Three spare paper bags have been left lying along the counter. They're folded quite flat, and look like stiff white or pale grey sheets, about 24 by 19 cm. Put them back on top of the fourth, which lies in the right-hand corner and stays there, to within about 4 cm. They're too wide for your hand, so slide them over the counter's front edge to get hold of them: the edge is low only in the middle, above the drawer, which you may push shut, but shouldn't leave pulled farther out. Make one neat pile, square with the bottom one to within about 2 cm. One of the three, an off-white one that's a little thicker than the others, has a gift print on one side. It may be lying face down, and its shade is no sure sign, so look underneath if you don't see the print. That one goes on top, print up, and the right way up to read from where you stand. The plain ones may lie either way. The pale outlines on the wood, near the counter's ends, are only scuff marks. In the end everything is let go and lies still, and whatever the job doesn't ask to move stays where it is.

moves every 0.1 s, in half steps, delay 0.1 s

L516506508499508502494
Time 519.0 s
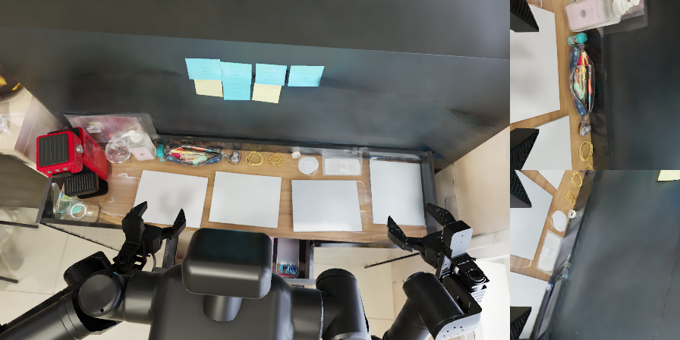C570 R605733311478558578595496530108e581747215 L436769324518557580598498479108e362698222

L532510519497518505494
L548512533498528507484
L555514540498532507486
L538508530499522504490
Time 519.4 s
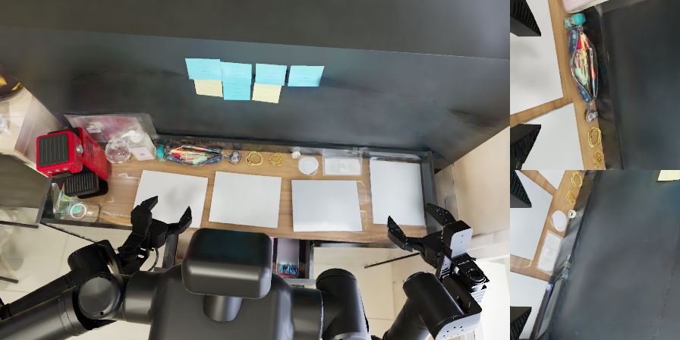C570 R605733311478558578595496530108e581747215 L444772328528561574594500465098e358701232

L538508530500522506485e482502593
L551518532496530507489e484496624
L538510530500522506492
L536510530500522506486
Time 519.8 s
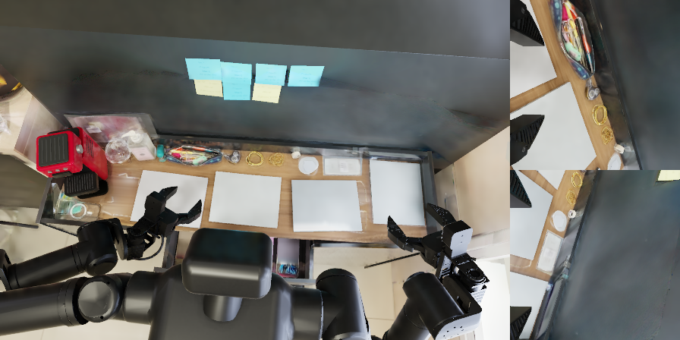C570 R605733311478558578595496530108e581747215 L454775334539564567585503448081e355702256

L551518532496528507488
L537508532500522506491
L536510530497522505486
L549518533494528508489
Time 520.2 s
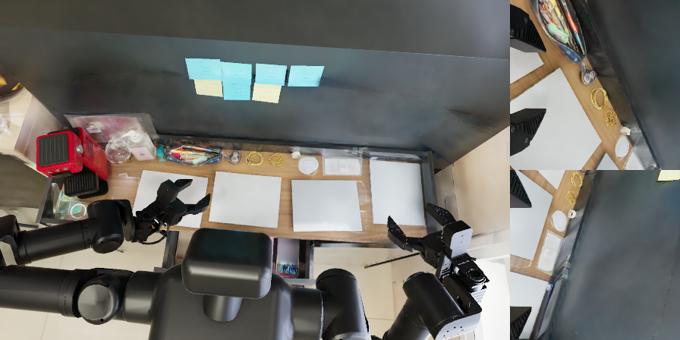C570 R605733311478558578595496530108e581747215 L463779338547568556575503434068e357699274

L537510532500522506492
L536510530500522506486
L549518533496528507488
L539510532499522504491
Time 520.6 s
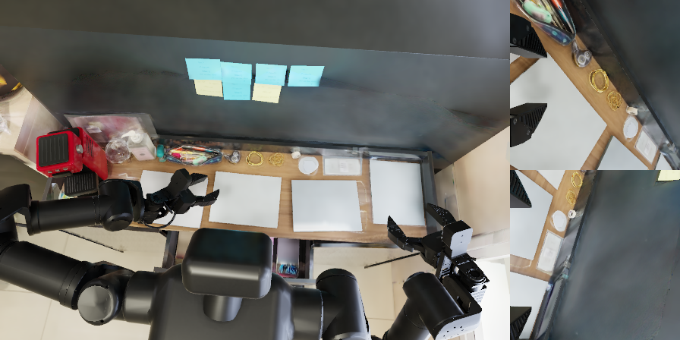C570 R605733311478558578595496530108e581747215 L471782343553571546563504422054e362695289

L535512532499520504486
L549518533496528507488
L538510530498522507491
L534512531498520507486
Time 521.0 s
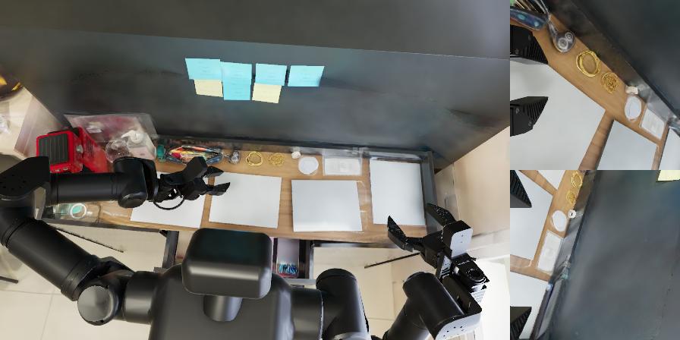C570 R605733311478558578595496530108e581747215 L480784349558574535547504412040e372691304

L547520532496528507488
L540512529497520505492
L536514530497520505486
L549520531494528508488
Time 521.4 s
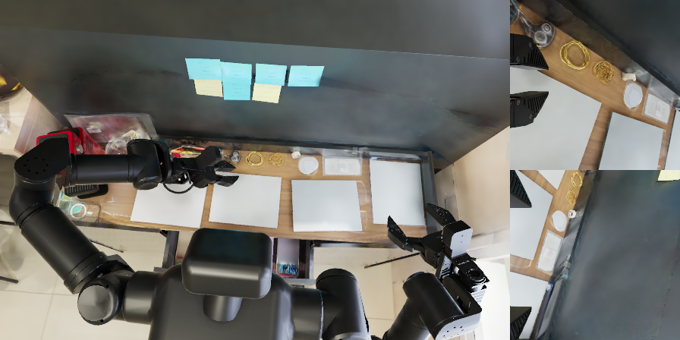C570 R605733311478558578595496530108e581747215 L488787354559577523532503405026e383689314

L538512530499520504491
L535514532499520504488
L540520527496524507491
L543512531497520505494
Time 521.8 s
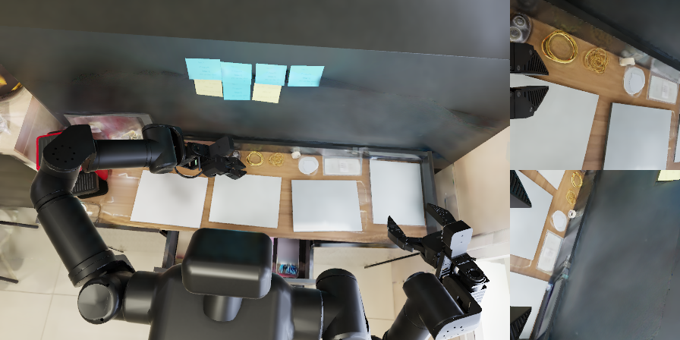C570 R605733311478558578595496530108e581747215 L498791359558581508512501401008e396689323

L526518522499514502492
L516526516499510502494
L515526511499508502500
L513520509499506502500
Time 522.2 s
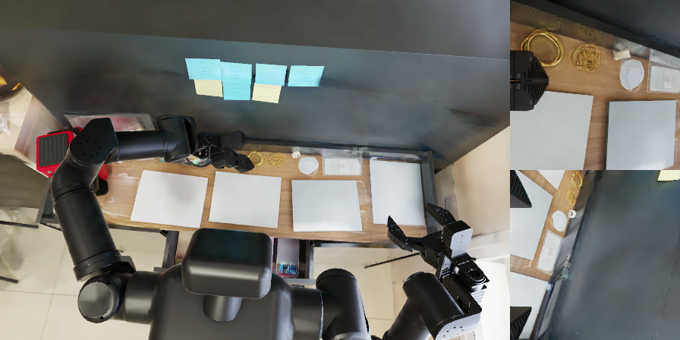C570 R605733311478558578595496530108e581747215 L502795363557582502503500400000e405691327

L507510504
L504510501
L502512500
L502516500
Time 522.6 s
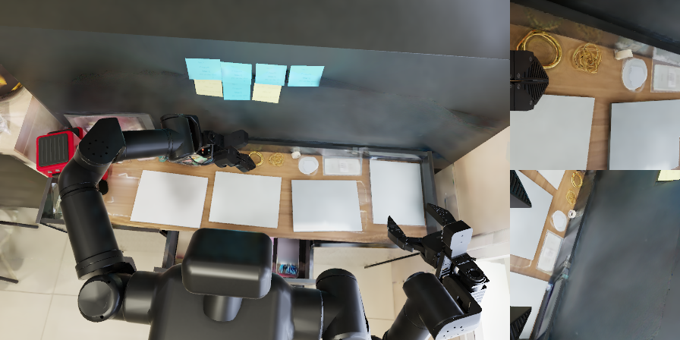C570 R605733311478558578595496530108e581747215 L503797364557582501502499400000e408693328

L500516500
L500516498
L500512498
L502506500
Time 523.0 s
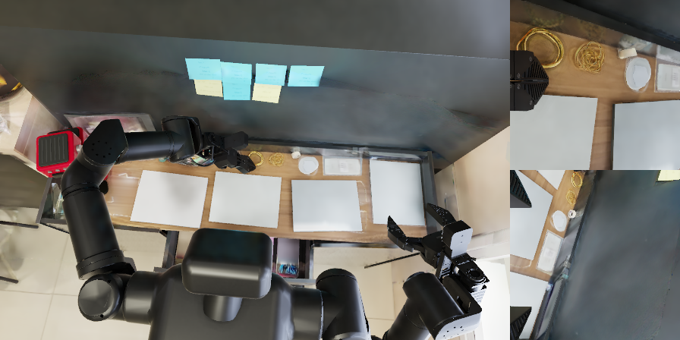C570 R605733311478558578595496530108e581747215 L503800364557582501502499400000e408695328

hold
hold
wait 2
L500504500
L500506500
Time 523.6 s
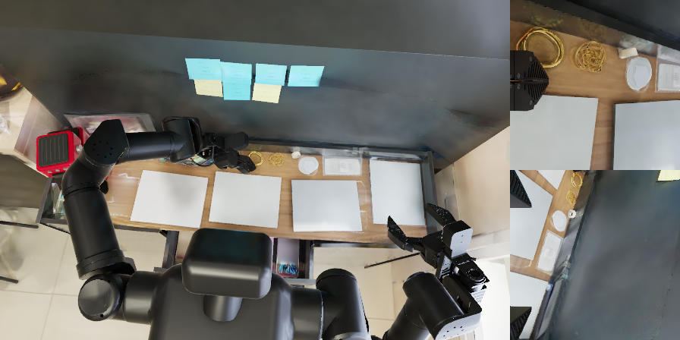C570 R605733311478558578595496530108e581747215 L504800364557582501502499400000e409695328

L500508498
L500508498
L500508500
L500508500
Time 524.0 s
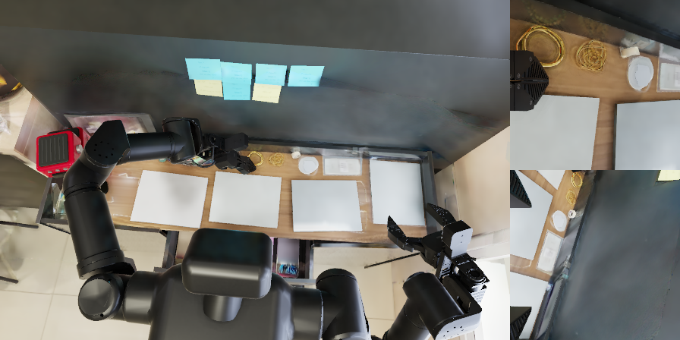C570 R605733311478558578595496530108e581747215 L503801363557582500502499400000e409696328

L500508500
L498508500
L500508500
L500510500
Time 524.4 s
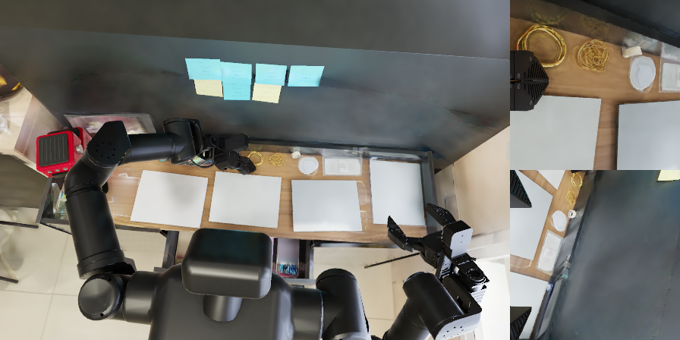C570 R605733311478558578595496530108e581747215 L503803364557582500502499400000e409697328

L500510500
L498508500
L500500500
hold
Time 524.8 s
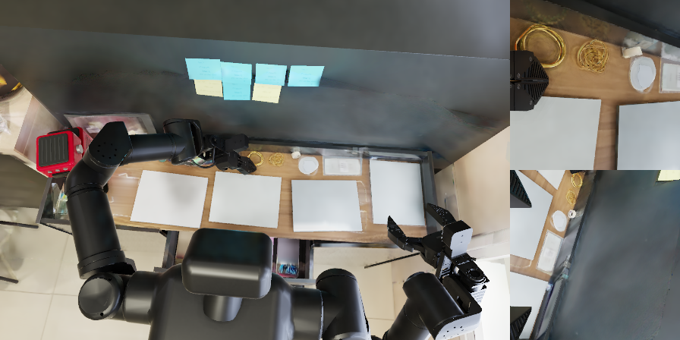C570 R605733311478558578595496530108e581747215 L504803364558582501502499400000e410698328

hold
hold
hold
L498502492
L497502486
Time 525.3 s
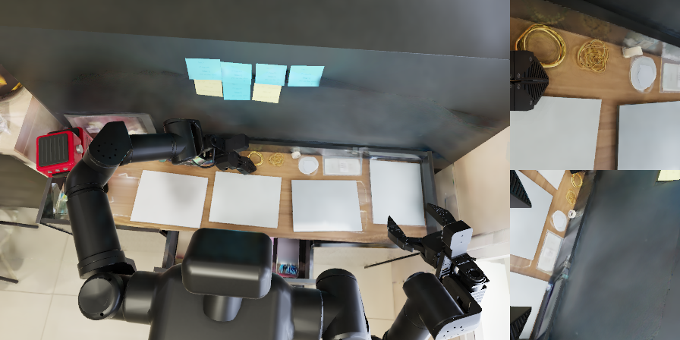C570 R605733311478558578595496530108e581747215 L504803364557582501502499400000e410698328

L494502475
L492502467
L492502461
L493502456
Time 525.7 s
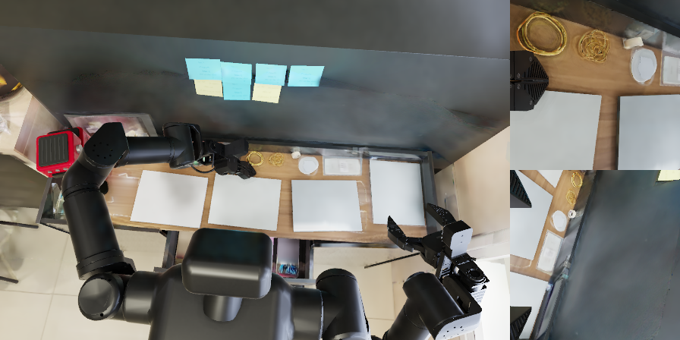C570 R605733311478558578595496530108e581747215 L503803359557582501502500400000e407697327

L493502456
L493502456
L493502456
L493502454
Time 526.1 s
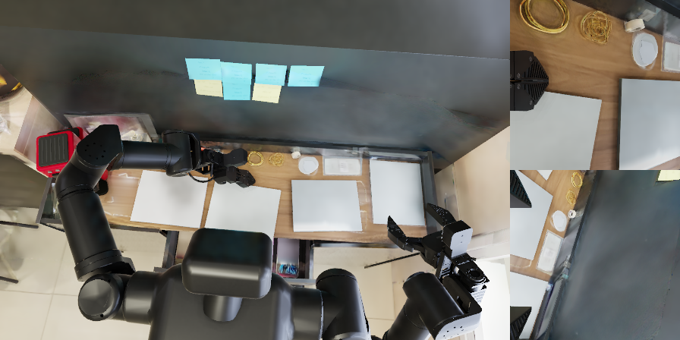C570 R605733311478558578595496530108e581747215 L503803351557582501502500400000e404696326

L494502458
L493502463
L495502472
L495502479
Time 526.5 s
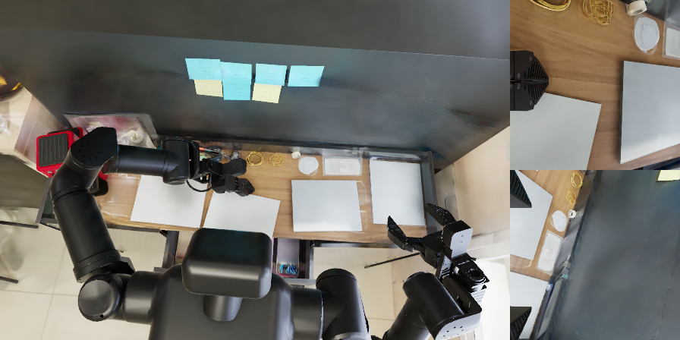C570 R605733311478558578595496530108e581747215 L502803343557582501502499400000e401695325

L495502489
L495502497
L495480505
L497456511
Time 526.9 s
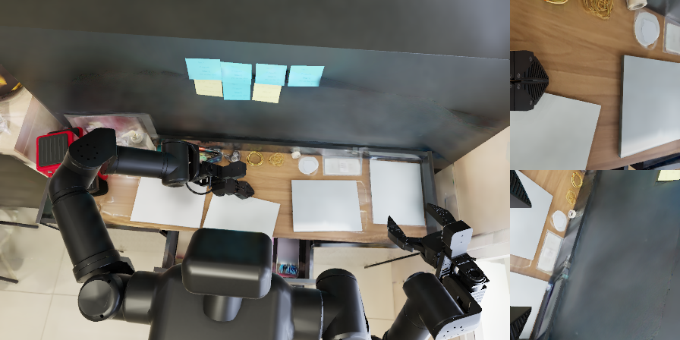C570 R605733311478558578595496530108e581747215 L502803341557582500502499400000e400695324

L474450511501492498500
L449456502503484495500
L445474495500484498500
L448480490500484498500
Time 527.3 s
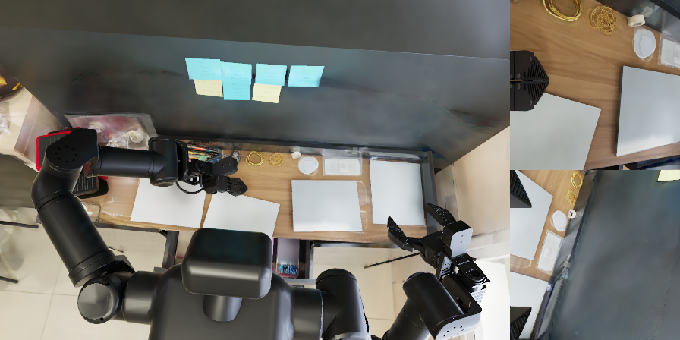C570 R605733311478558578595496530108e581747215 L495795342558582505509499400000e391690320

L440480492501482498500
L431484488500480498500
L434482490501480498500
L432482490501480498500
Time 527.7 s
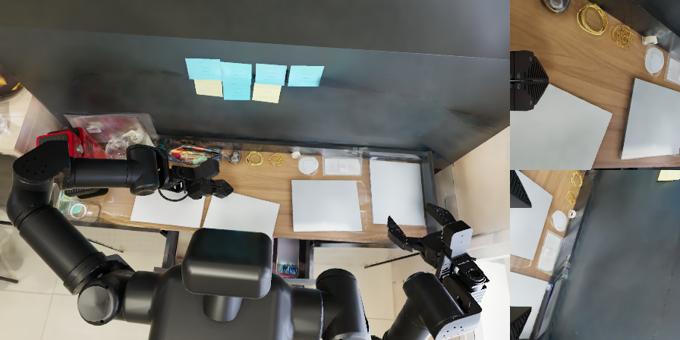C570 R605733311478558578595496530108e581747215 L480791340557581514524499403000e377689309

L433482488501480498500
L434482490501480498500
L434482490500480498500
L434480492501480498500
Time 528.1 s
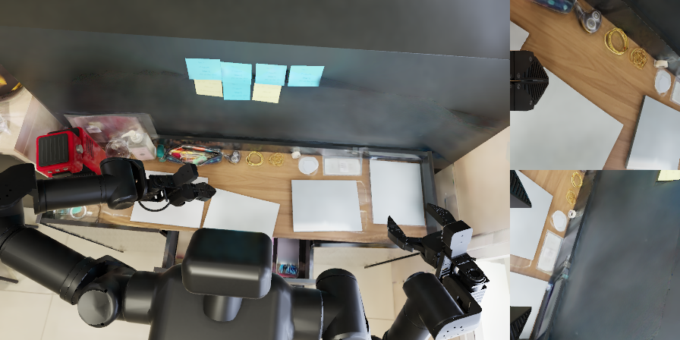C570 R605733311478558578595496530108e581747215 L467789338556580521536499407000e365690294

L438480491501480498500
L444482491501482498500
L455484495501486498500
L464486497501488498500
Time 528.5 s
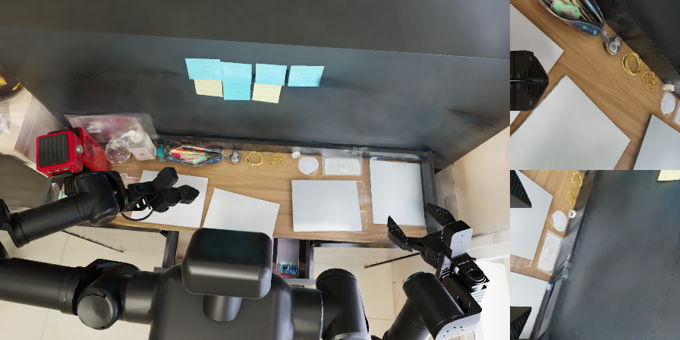C570 R605733311478558578595496530108e581747215 L454786336553580528548500412000e357697275

L475488500501492498500
L482490500501492498500
L482492500501494498500
L484492500501494498500
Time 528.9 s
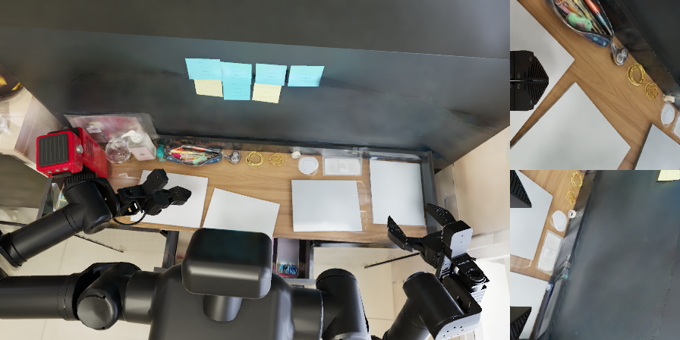C570 R605733311478558578595496530108e581747215 L449784335552579532553499415000e355702263

L485494500
L487494499500496500500
L487496499
L487496499500496500500
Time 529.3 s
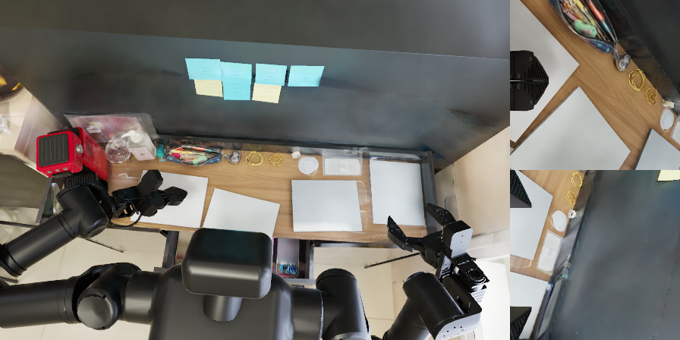C570 R605733311478558578595496530108e581747215 L446783335551579534556499417000e355705257

L490496500
L496496501
hold
hold
